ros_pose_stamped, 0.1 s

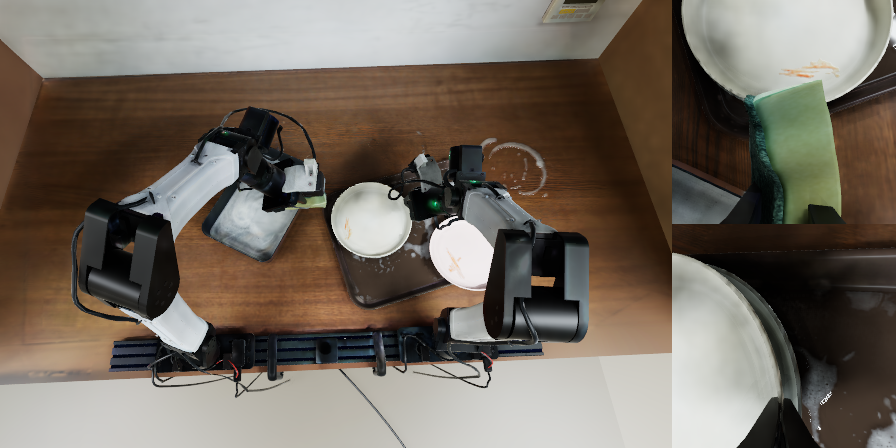R 312 -198 54, 37 43 -83, 37 -88 -29, 2. L 295 36 113, -5 -56 -82, -100 7 1, 18. Camera -44 -24 843, 36 -1 -93, -4 -100 -1
right_pose: {position: {x: 0.3121, y: -0.1980, z: 0.0535}, orientation: {x: -0.944, y: -0.148, z: -0.224, w: 0.190}}
right_gripper: {position: 0.0021}
left_pose: {position: {x: 0.2949, y: 0.0364, z: 0.1134}, orientation: {x: 0.651, y: -0.699, z: 0.198, w: 0.222}}
left_gripper: {position: 0.0179}

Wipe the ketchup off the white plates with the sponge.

right_pose: {position: {x: 0.3140, y: -0.1999, z: 0.0492}, orientation: {x: -0.945, y: -0.139, z: -0.228, w: 0.187}}
right_gripper: {position: 0.0000}
left_pose: {position: {x: 0.2950, y: 0.0362, z: 0.1135}, orientation: {x: 0.651, y: -0.699, z: 0.198, w: 0.221}}
left_gripper: {position: 0.0114}
